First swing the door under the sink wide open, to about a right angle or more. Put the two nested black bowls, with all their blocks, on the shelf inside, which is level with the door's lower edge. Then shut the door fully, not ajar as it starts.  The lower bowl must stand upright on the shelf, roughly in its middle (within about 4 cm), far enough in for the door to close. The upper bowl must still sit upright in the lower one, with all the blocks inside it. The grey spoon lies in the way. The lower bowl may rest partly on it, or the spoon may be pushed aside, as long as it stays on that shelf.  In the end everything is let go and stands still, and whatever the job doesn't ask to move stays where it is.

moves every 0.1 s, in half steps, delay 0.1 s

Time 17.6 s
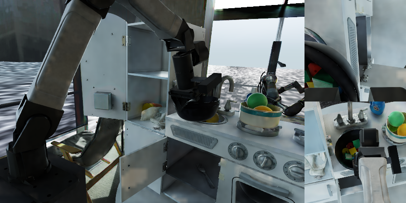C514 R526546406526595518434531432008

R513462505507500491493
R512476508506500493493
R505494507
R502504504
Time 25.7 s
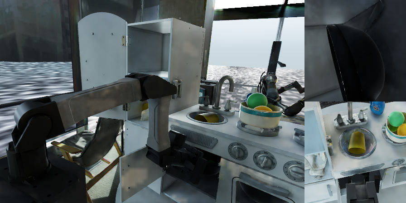C514 R547607433573540555466592479065

R480510469501506491500
R456514447496506500500
R443520437491506504500
R438510437487506510500
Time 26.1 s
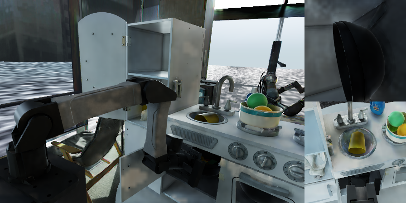C514 R539610425574540554466592478065

R445486443488504512500
R457468455489504509500
R454440454486504508493
R441430443479504511493
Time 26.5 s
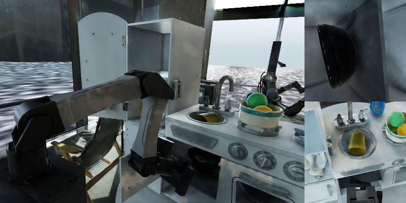C514 R530608417571548552461588473060

R431420430468504512500
R433418429463504511500
R438438437463502511500
R442462440463502511500
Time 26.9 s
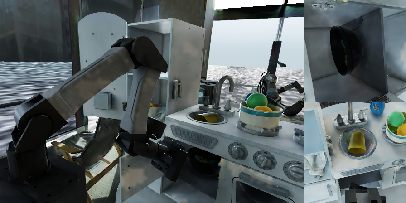C514 R520587408570554546459584465058

R455504452467502514500
R465532458471502514500
R475544467476502515500
R477540471479502511500
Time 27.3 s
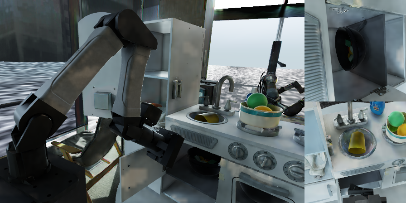C514 R518585405569557544458581460058

R480534474482504510500
R481532476484504509500
R485526480486502508500
R490518487490502507500
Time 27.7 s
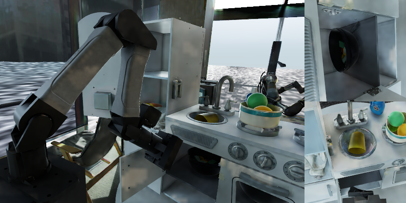C514 R516588403568562539455577456058

R494510492493500505500
hold
R501496502
R502492506
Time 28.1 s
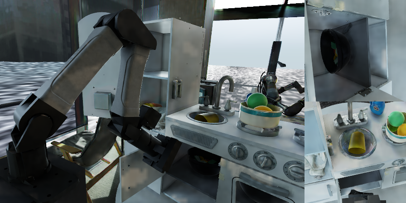C514 R515590402567565537453575454058

R502494506
R502496504
R502498504
R502498504
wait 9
R485484496495500498486
R467470490487500499486
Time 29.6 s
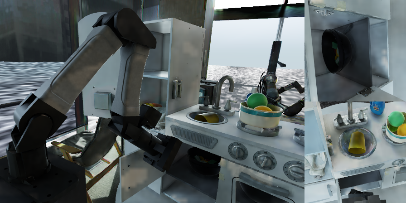C514 R515589402567564538453576454048

R435444480473498498476
R415434469461498501485
R407452466455500502474
R408484463450504506494
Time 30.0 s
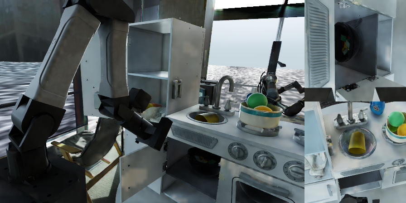C514 R503571407568563537462574445009

R409516454446508510491
R409544456439510511500
R419548469442512507492
R453538470458512503493
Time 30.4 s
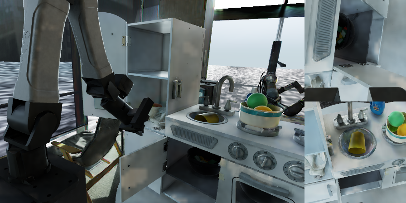C514 R487571409565571525462560429000

R474562465461512499500
R486592458459512500500
R489590463462510499500
R502576464473504498500
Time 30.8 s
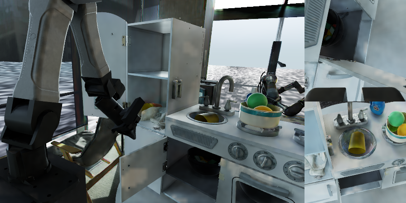C514 R484582406565575512460547421000

R527560460484504494500
R552550449492502492500
R566544435496498491500
R552530443497496493500
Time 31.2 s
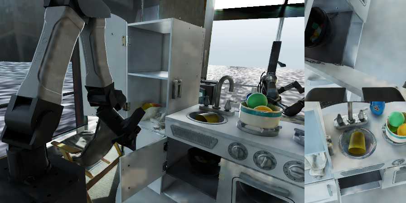C514 R491588399567573508460545421000

R553520456501490491500
R558512462503486492500
R562508461508484492500
R573508462507484491500
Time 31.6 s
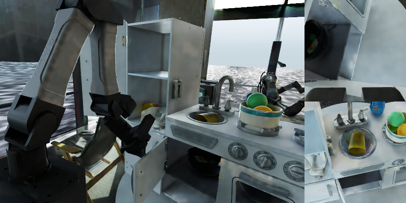C514 R499589393570571511463548421000

R574508470509480490500
R569508479509476490500
R573504488511476489500
R576504496511474489500
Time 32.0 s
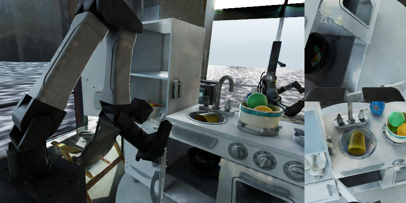C514 R514590387572567519470554421000

R576504505511476489500
R581502516511476489500
R578502521511476489500
R573504523511476491500
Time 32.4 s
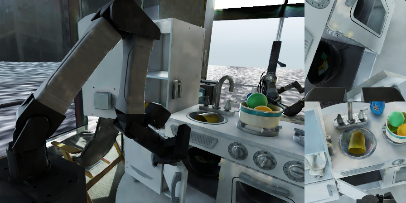C514 R526590388573562527479559422000

R573506528512478493500
R571510533512478493500
R551514528509482496500
R539518525508484499500
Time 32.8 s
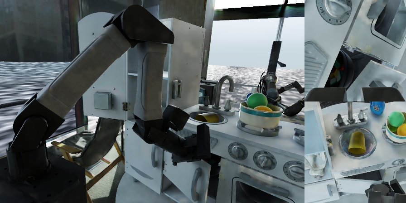C514 R541587394575554540491567426000

R529522522505486502500
R526528519504488505500
R520530516502490506500
R509532507501494508500
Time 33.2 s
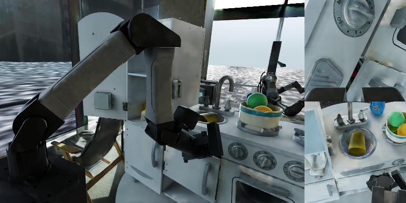C514 R547586399574549546497570429000

R500536500498496510500
R500500500500500500500
R500500500
hold
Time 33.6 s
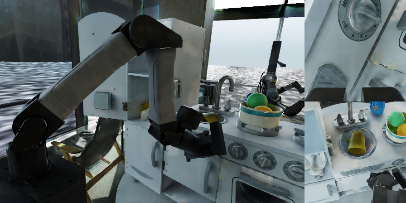C514 R548586400573549547498571429000

R500500496
R498500496
R498500494
R498498494
R485494485
R472488475
R457472466500502500519
R455458461501502497519
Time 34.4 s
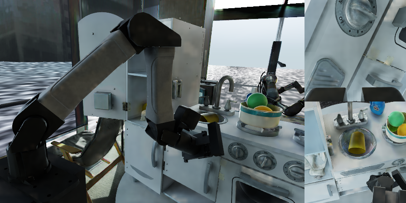C514 R541585396572552546496570428012

R450432460502500495540
R448418455502500495532
R455422456502500495540
R461438460501500497523
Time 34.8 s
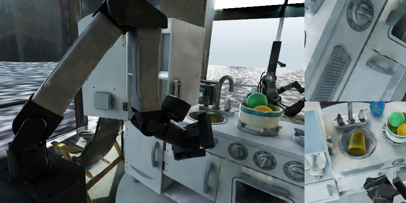C514 R535573391574548547498571430062

R470476471499500503512
R474508479497500508500
R480526483496500510500
R482528484496500510500
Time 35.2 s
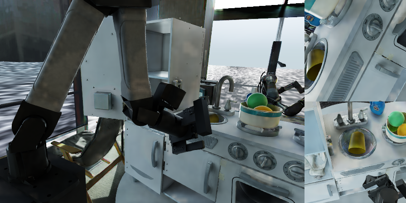C514 R533567390575545548501572431074

R485524485495500509500
R485524485495502509500
R487522486495502509500
R492516492496500506500
